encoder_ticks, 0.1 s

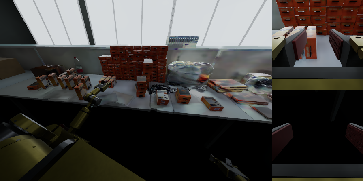R joints -102 90 -104 101 -19 -44 -158, 560 -431 -223, 74 -2 -67, -2 -100 0, 83. L joints -99 -77 86 -107 13 37 -24, 690 671 144, 95 28 -13, 29 -96 0, 40. Torso joints 54. Base. Head 25 33. Camera 50 25 587, 76 36 -55, 42 -91 -1
888,3072,862,3201,1828,1546,254,83,922,1176,3022,834,2200,2474,1771,40,54,0,0,2048,2332,2423

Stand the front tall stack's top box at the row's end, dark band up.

888,3072,862,3201,1828,1546,254,83,924,1176,3040,835,2217,2478,1788,39,54,0,0,2048,2332,2422
